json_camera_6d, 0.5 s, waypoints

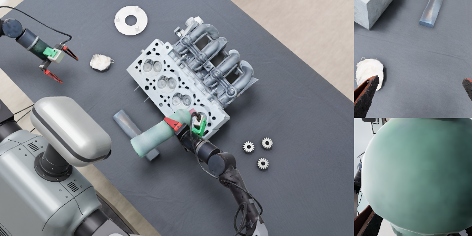R -21 32 1245, -67 -46 59, 32 54 78, 70. L -404 -179 1387, 64 54 54, -50 83 -23, 94. Camera 1424, 1 -26 -96
{"right": {"position": [-0.021, 0.032, 1.245], "rotation": [0.674, -0.708, 0.210, 0.321, 0.537, 0.780], "gripper": 0.070}, "left": {"position": [-0.404, -0.179, 1.387], "rotation": [0.577, 0.124, -0.807, -0.502, 0.834, -0.230], "gripper": 0.094}}

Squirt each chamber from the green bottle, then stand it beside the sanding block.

{"right": {"position": [-0.026, 0.060, 1.232], "rotation": [0.553, -0.740, -0.382, 0.769, 0.278, 0.575], "gripper": 0.030}, "left": {"position": [-0.404, -0.179, 1.387], "rotation": [0.577, 0.124, -0.807, -0.500, 0.835, -0.230], "gripper": 0.095}}
